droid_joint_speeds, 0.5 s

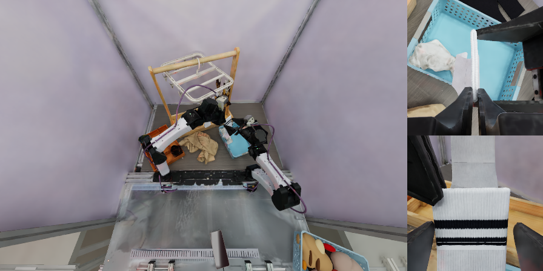R joints 15 43 27 29 -28 6, 272 -143 318, 71 68 20, 69 -72 0, 71. L joints -56 100 113 -42 0 -18, 265 -105 353, 48 -72 -49, -70 -66 28, 4. Camera -188 4 950, 50 2 -86, -1 -100 -3

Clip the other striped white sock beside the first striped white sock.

[0.00, 0.01, 0.00, 0.01, 0.01, -0.01, 0.33, 0.00, 0.00, 0.00, 0.01, 0.00, 0.00, 1.00]
